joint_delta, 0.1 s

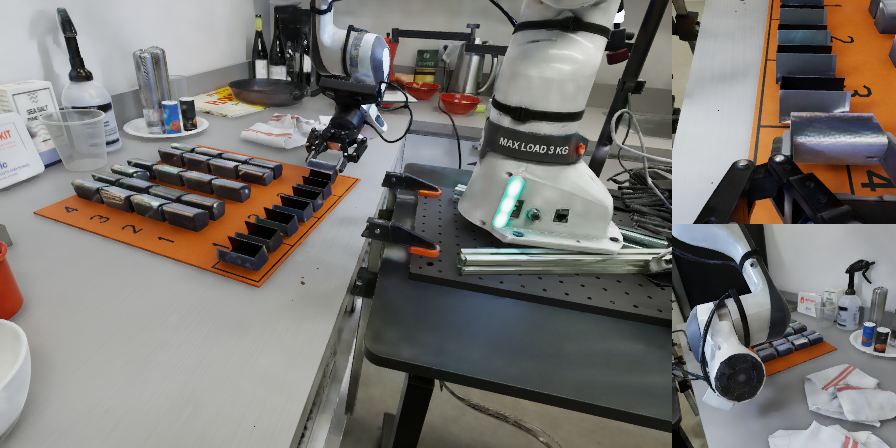R joints -12 49 -34 -120 62 91 1, 351 -145 41, 8 87 -49, 100 -8 1, 64. Camera 94 594 350, 25 -83 -50, -95 -32 5

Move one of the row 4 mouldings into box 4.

R499521507507501503491488
